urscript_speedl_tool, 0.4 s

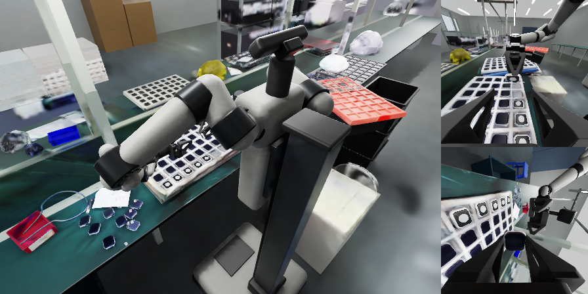R -79 601 806, -67 42 -61, -31 -91 -28, 37. L -150 582 746, 73 4 69, 69 0 -73, 67. Camera 791, 0 64 77, 100 0 0

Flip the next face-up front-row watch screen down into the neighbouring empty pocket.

speedl(in_tool([-0.003, 0.037, 0.033, -0.51, 0.01, 0.00]), a=5) # right
rq_move(255) # right
speedl(in_tool([0.001, 0.002, 0.032, 0.01, 0.06, -0.01]), a=5) # left
rq_move(61) # left
